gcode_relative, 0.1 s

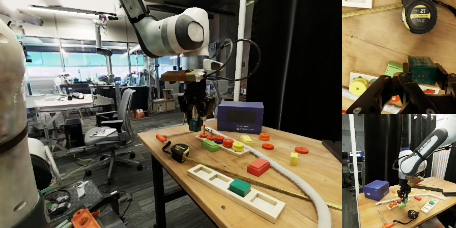R 492 67 105, -1 0 -100, -7 100 0, 37. Camera 61 -307 261, 64 74 -21, 75 -66 -3

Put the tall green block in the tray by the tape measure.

G91 G1 X-9.1 Y-11.1 Z-0.1 A-0.2 B0.0 C-0.5 S0.0
